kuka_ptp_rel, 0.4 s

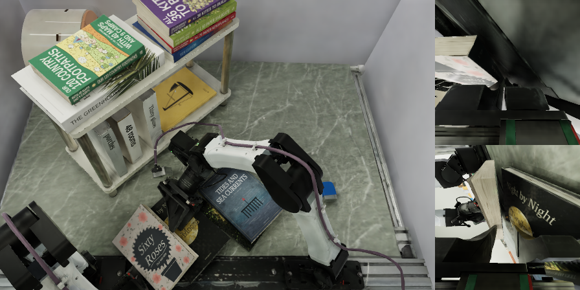R joints 52 125 83 -44 -57 8, 116 78 63, -63 56 -54, 37 -39 -84, 38. L joints -133 88 30 -50 -36 -2, 7 176 19, 59 -20 -78, -49 67 -55, 0. Camera -180 6 957, 52 -4 -86, -1 -100 4

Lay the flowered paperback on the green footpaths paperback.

R: PTP_REL {A1 1.88, A2 -1.81, A3 -0.75, A4 4.67, A5 -2.14, A6 5.86}
R: GRIP(38.6)
L: PTP_REL {A1 -0.10, A2 0.17, A3 0.00, A4 0.06, A5 -0.04, A6 -0.12}
